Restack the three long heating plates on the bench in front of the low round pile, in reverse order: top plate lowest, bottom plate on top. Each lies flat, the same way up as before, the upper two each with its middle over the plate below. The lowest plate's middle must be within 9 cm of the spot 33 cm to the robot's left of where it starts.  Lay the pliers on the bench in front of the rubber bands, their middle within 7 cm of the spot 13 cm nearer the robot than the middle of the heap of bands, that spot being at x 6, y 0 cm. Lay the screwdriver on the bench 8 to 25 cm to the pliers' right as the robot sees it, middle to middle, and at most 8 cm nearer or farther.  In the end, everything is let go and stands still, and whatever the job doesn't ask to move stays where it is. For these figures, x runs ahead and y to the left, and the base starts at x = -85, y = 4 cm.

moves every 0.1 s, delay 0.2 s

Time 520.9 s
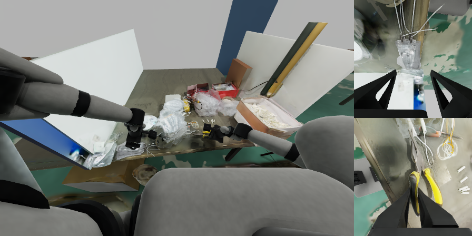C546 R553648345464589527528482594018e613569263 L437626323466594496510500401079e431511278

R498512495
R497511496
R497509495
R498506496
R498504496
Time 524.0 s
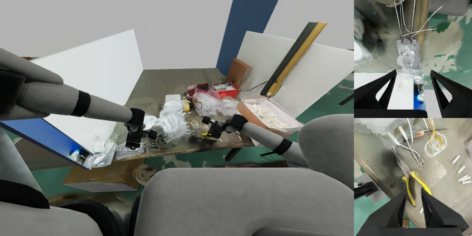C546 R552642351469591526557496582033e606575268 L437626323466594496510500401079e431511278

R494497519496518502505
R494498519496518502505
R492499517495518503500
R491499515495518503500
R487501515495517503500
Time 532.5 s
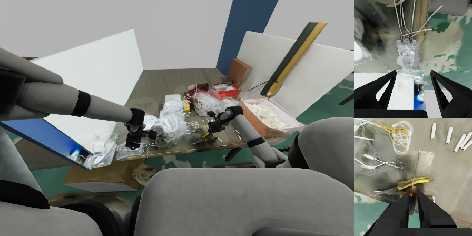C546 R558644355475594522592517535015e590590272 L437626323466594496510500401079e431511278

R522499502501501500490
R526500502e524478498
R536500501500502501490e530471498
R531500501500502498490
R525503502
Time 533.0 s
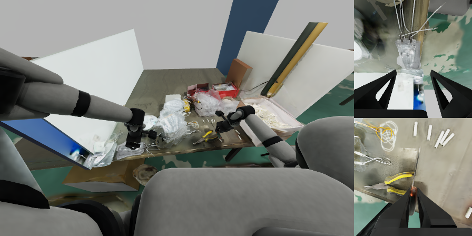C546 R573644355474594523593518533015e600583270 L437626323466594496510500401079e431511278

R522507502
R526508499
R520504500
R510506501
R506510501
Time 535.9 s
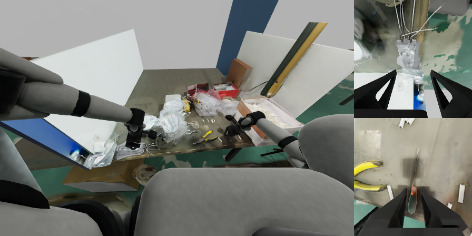C546 R589653356475594524593516532031e608575269 L437626323466594496510500401079e431511278

hold
R500482498
R500464496
R499467497502494499500
R500484497503489497500
R494498492503485499500
R494497495504483499500
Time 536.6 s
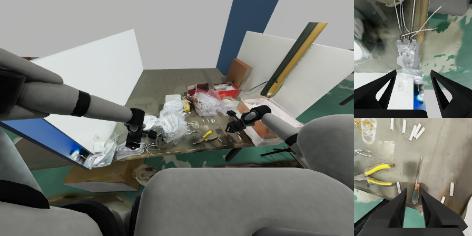C546 R587643355473593524590516540031e611571267 L437626323466594496510500401079e431511278

R496496497505483498500
R494496497505483498500
R491496497505482499500
R491497496504482499500
R491497497505483499500
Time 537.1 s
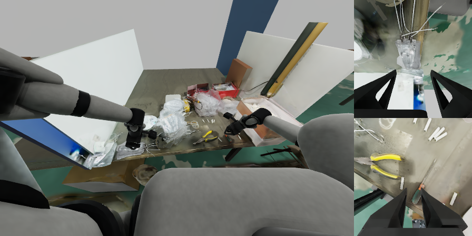C546 R583643352467592522574511567031e615563266 L437626323466594496510500401079e431511278

R490497497505483499500
R490497496504483499500
R490498495504483499500
R490497496505482500500
R490497496505482500500
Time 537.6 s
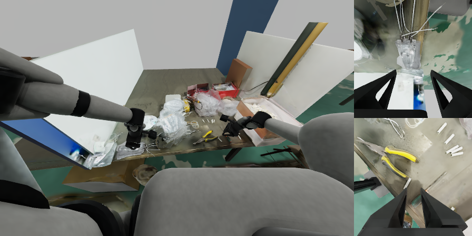C546 R577643350461590517546503589031e617559265 L437626323466594496510500401079e431511278

R491498495504483499500
R490499495504483499500
R490499496505483499500
R491498496505483499500
R491499495504483499500
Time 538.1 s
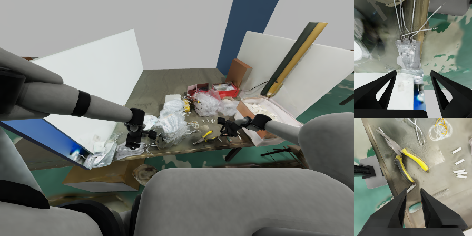C546 R571642348456589512515494599031e617558264 L437626323466594496510500401079e431511278

R493500496504483499500
R493500497504485499500
R493499498503488500500
R492499498502489500500
R494500498503490500505
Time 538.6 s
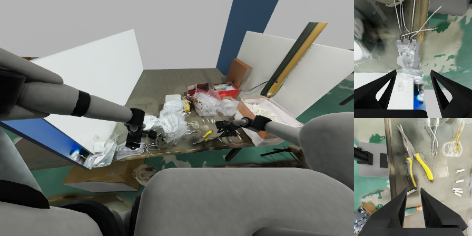C546 R568641346455589506490488599031e617559264 L437626323466594496510500401079e431511278

R493499498503489500505
R493500498503489500500
R496500499502494500500
hold
hold
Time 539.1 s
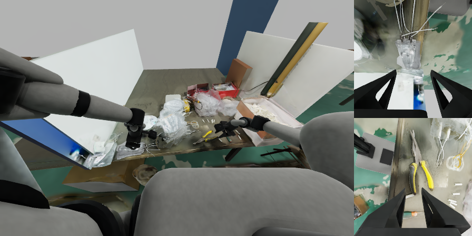C546 R565642345455589503473484595036e616560265 L437626323466594496510500401079e431511278

hold
R491511497500504500500
R482523494500508499500
R483518494500505501500
R483517496
R488519505
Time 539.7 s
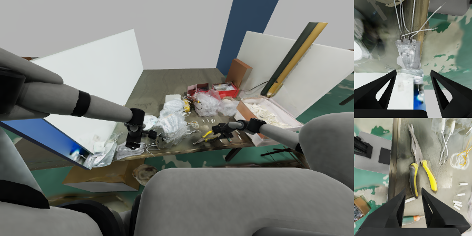C546 R561648342456590503478486597036e615563265 L437626323466594496510500401079e431511278

R493516504
R493508500
R497503500501501501464
R500502501501501500464
R500502501501501500480
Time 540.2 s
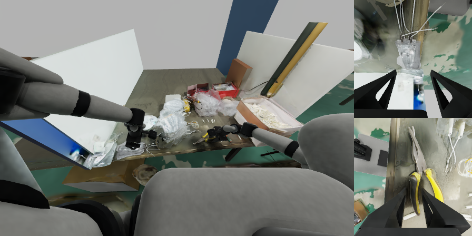C546 R558653344456590505478484596019e612569266 L437626323466594496510500401079e431511278

R500502500501501500484
R500502500500501500484
R500502500500501500484
R495493500500503500490
R489484500500505500490
R483486501501510501490
R483491505501515501490
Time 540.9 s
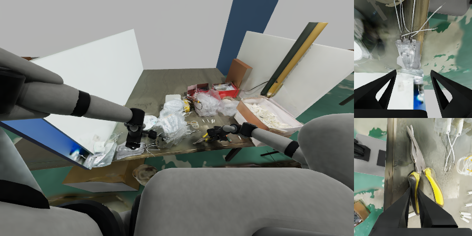C546 R556652343457590506482485597017e612569265 L437626323466594496510500401079e431511278

R488496503501511501490
R488499500500508502490
R488498502501508502490
R487497503501508502490
R490496503501505502490
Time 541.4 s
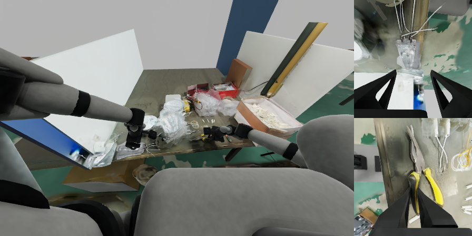C546 R552651344460591515502484599017e612569264 L437626323466594496510500401079e431511278

R493498503
R496501502
R497503503
R497503502
R498500502
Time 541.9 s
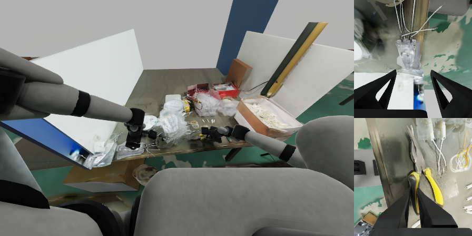C546 R550652344460590518507484598017e611572264 L437626323466594496510500401079e431511278

hold
hold
hold
R499500501500500500518
R499500501500500500518
R500500501499500500515
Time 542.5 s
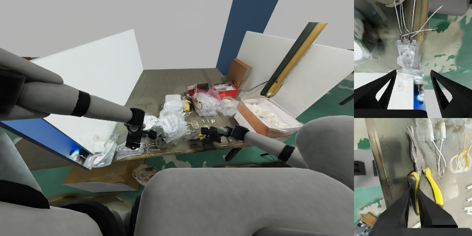C546 R549652344459590518507483598018e611572264 L437626323466594496510500401079e431511278

hold
hold
hold
hold
R502484499
R505469496
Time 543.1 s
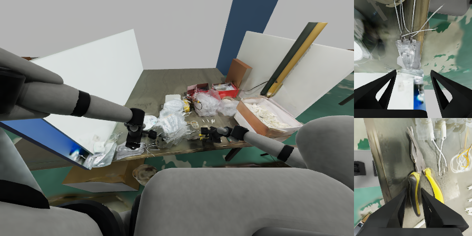C546 R549653345459590518507484598033e612570264 L437626323466594496510500401079e431511278

R510461489
R518463483
R521468475
R521470473
R514484482
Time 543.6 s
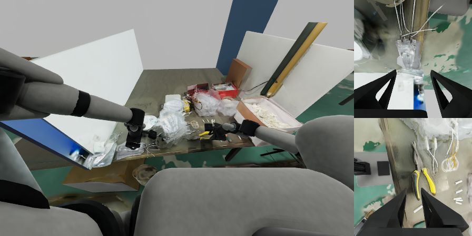C546 R553635338458589517506484598033e618559261 L437626323466594496510500401079e431511278

R507497492
R499501498
hold
hold
hold
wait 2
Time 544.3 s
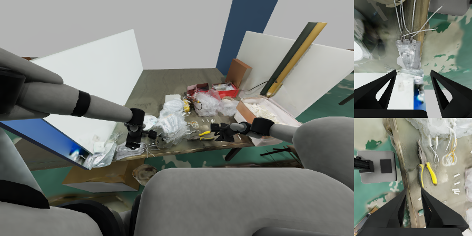C546 R557631333460590517506484599033e622548259 L437626323466594496510500401079e431511278

hold
hold
hold
hold
hold
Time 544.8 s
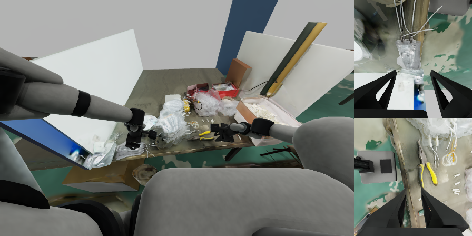C546 R557632333460590517506484599033e622548258 L437626323466594496510500401079e431511278

hold
hold
hold
hold
hold
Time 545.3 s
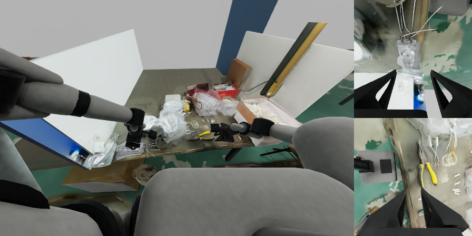C546 R557632333460590517506484599033e622548258 L437626323466594496510500401079e431511278

done
